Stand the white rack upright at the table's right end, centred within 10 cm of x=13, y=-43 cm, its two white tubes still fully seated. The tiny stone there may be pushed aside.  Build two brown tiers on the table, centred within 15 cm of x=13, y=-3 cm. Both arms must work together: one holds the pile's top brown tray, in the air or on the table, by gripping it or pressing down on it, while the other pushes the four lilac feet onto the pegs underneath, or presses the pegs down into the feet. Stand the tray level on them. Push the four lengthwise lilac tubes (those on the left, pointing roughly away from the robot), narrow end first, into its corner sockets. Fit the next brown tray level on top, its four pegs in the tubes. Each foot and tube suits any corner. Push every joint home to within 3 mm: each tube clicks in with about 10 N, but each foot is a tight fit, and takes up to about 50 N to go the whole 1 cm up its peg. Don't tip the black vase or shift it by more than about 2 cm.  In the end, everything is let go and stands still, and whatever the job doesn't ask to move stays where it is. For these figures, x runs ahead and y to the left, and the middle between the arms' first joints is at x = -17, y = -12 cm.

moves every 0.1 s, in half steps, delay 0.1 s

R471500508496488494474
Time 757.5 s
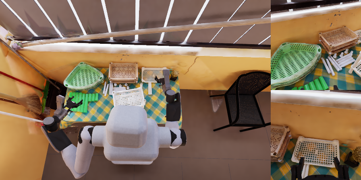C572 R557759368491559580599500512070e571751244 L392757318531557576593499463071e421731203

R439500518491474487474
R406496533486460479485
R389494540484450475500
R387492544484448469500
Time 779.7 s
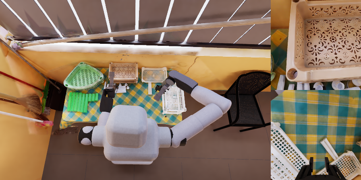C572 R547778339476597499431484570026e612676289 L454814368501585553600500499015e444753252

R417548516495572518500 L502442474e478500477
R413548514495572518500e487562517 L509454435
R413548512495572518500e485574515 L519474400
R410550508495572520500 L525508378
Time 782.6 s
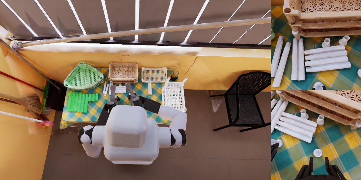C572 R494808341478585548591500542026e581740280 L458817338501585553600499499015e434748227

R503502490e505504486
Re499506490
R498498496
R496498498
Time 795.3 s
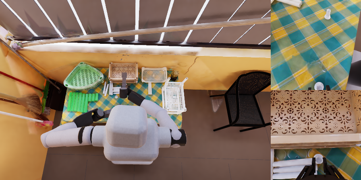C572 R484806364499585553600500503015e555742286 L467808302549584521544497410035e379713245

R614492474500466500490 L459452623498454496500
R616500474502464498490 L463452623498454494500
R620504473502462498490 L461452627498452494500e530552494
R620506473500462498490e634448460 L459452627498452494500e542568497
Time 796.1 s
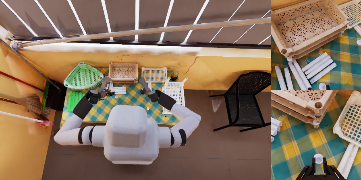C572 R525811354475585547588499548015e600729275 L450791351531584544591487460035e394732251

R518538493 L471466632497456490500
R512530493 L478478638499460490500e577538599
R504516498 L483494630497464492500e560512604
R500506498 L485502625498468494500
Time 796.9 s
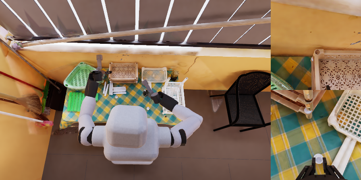C572 R528817353475585547588499548015e601728274 L443788392517584551598479502035e416741279

L494502500
hold
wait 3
R500500500500500500514 L501516508
R500500500500500500513 L503532516
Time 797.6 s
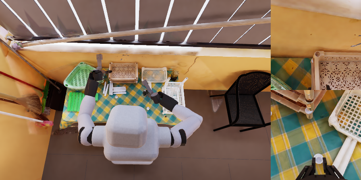C572 R528817353475585547588499548016e601728274 L442789392517584551598480501035e415739281

R506470496494502498510 L503542518
R513442489490504495500 L506540522
R527430506471510484500 L507532518e496484522
R533436514450518476500 L509524513e493484521
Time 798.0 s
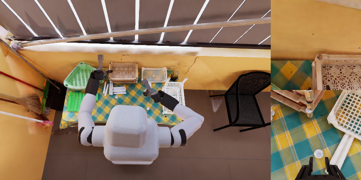C572 R532811348483593533589500545027e600727277 L444797397517584551598479502035e415738284

R523430536452518477500 L498512506
R519438535454516479500
R512464527477510488500e471464570
R510480521494504494500e493470537
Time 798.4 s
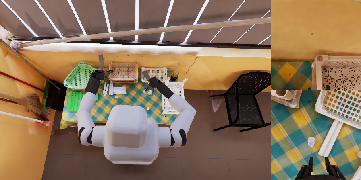C572 R535801351497600506594501535027e591727288 L443798397516584551598480502035e415736286

R509492513
R506498504
R504498502
R504498502
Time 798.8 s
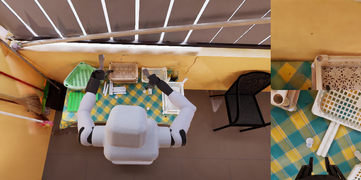C572 R536800353498600505594500534027e591724292 L443798397516584551598480502035e415736286

R504498504
hold
hold
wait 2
R500502500500500500473 L500500500500500500464
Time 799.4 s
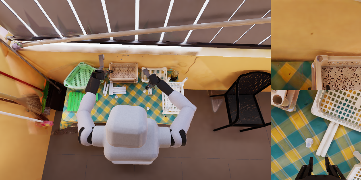C572 R536799353498600505594500534027e591724292 L443798397517584551598480502035e415736286

R500500500500500500473 L500500500500500500464
R500500500500500500486 L500500500500500500478
L500500500500500500488
L500500500500500500488
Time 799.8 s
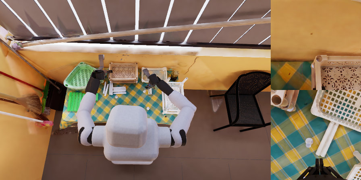C572 R536799353499600505594500534000e591724292 L444798397517584551598480501013e415736285

L500500500500500500488
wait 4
L500472498
L500442496
L506430471500498500490
Re513470517 L512434445496496500490
Re516462521 L522464414494494498490e498528444
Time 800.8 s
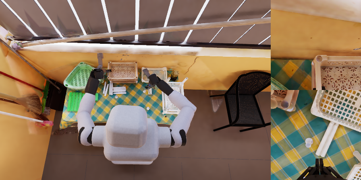C572 R536800353498600505594500534000e591724292 L443788393514586549598482504013e415738282

R508496505 L525484400494494496490e491528432
L518498390490494501490
R496502496 L520498390490494499490
R496502496e512460521 L524496392492494497490e483510431
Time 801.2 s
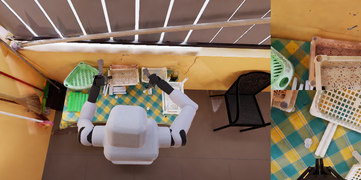C572 R536799353499600505594499535000e593719295 L447785369512589543598482511013e414744268

Re512454525 L520496390490492499490e463498436
R511496507 L516496391490494503490
L520496390490496501490
R500502498 L526504392490496501490e391428488
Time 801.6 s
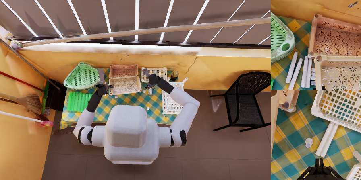C572 R536799354499600505594499534000e594715297 L451784350511592538596481518013e408743258

R502504496e507464518 L525512396490496505490e406426503
R500502500e507460520 L543528405490498503490
R506496506 L556538416492498503490
L565548431492498501490e500494530
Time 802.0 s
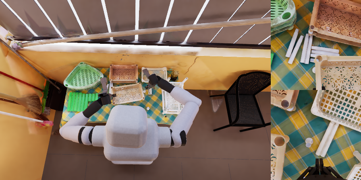C572 R536799353499600505594499535000e594712299 L457789330507594532596484525013e394733257

L563550449494500500490e516510527
Re503474514 L544546477
Re503472514 L534540494
R506498504 L514520503
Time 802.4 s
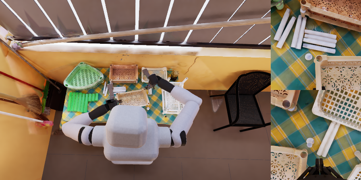C572 R536799353498600505594500534000e595710300 L467799322507595529595485526013e396734261

L508506501
hold
hold
hold
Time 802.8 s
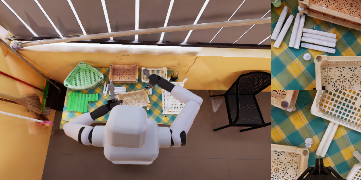C572 R536799353499600505594499534000e595708300 L468800322507596529595486526013e398735261

hold
hold
hold
hold
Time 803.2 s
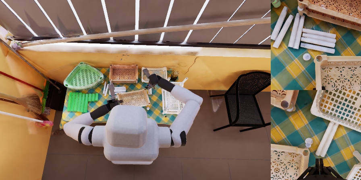C572 R536799353499600505594500534000e595708301 L469800322507596529595485526013e398735261

L500508500
L500518502
L500520500
L500518496
Re499484508 L500516496e495494512
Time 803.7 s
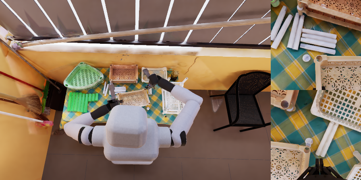C572 R536799353499600505594500534000e595708301 L469803323507595529595485526013e398735261

Re499480510 L500518496e495492514
R502498504 L494510500
L494508498
L492506501
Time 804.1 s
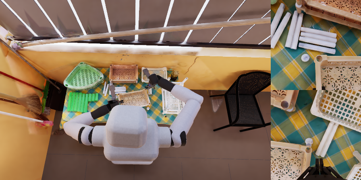C572 R536799354499600505594500534000e595706302 L470805323508595529595484526013e398735263

L492506501
L492506503e495492516
Re499482508 L492506503e493490521
R498506502e493484513 L490506505
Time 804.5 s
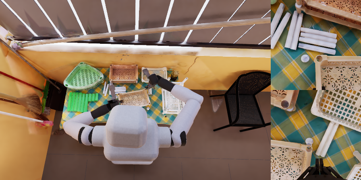C572 R536800353498600505594500534000e594705302 L470805323508595529595484526013e397734264

R501510508498500496500 L490508503502498504490
R496514506 L492512499508500505490
R494516506496500498500 L496514494512500505490
R494518504 L497518488514500505490
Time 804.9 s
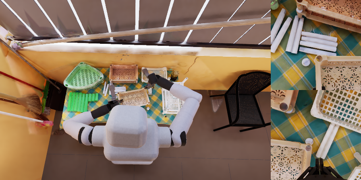C572 R536801355500600504594499534000e592704304 L469806325506594535595484525013e397734264

R496518502496500498500 L499520486516502505490
R496518500 L499522486516502505490
R494518502496500498500 L497524486516502505490
R498514498e485492513 L497518486508500503490
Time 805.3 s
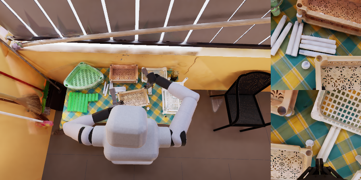C572 R535804356501600502594499534000e589705306 L469809325503587548596484522013e397734261

R498506496e495488508 L497512486
L497506490
L497506492
L495506492
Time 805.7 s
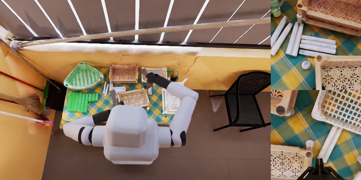C572 R534805356501600500594499534000e587705307 L469810325503586551596484522013e397735260

L495506492
L497506492
L498504494
L498504496
